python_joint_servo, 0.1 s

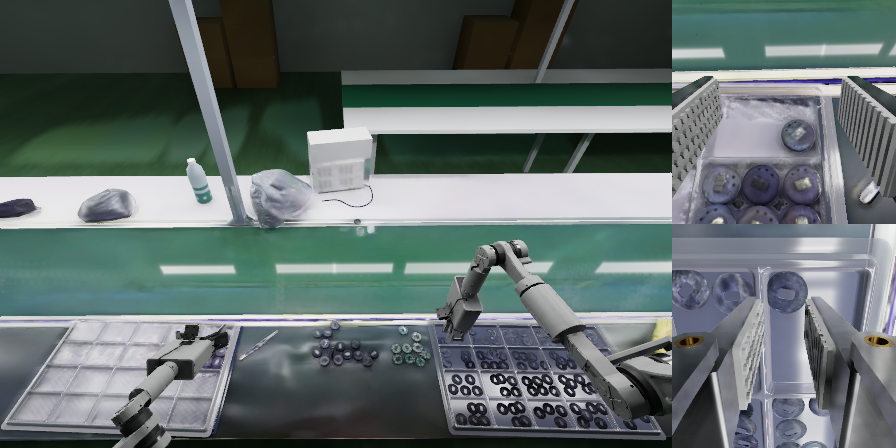R joints -70 91 92 -72 17 88 -77, 509 -304 50, 1 0 -100, 100 -1 1, 21. L joints 93 109 -76 -80 45 31 -54, 490 340 99, 79 -2 -61, -2 -100 0, 59. Torso joints 334. Base. Camera 59 1 875, 74 1 -68, 1 -100 0
right.servo_j([-1.213, 1.592, 1.605, -1.256, 0.290, 1.533, -1.345])
right.gripper.move(0.021)
left.servo_j([1.616, 1.910, -1.319, -1.389, 0.777, 0.540, -0.950])
left.gripper.move(0.059)
torso.move(0.334)
base.move(0.000, 0.000, 0.000)

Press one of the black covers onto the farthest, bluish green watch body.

right.gripper.move(0.022)
left.gripper.move(0.062)
